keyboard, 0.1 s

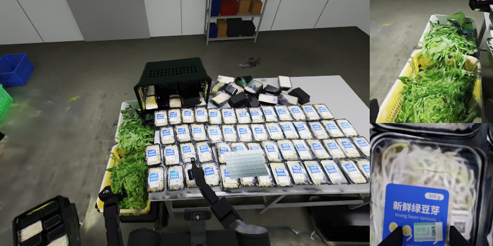R 44 1246 527, -10 91 40, 97 0 24, 42. L -446 1123 395, -24 34 91, 97 1 25, 99. Camera 1335, -1 79 62, 100 2 0

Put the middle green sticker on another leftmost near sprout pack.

R> d2 r10
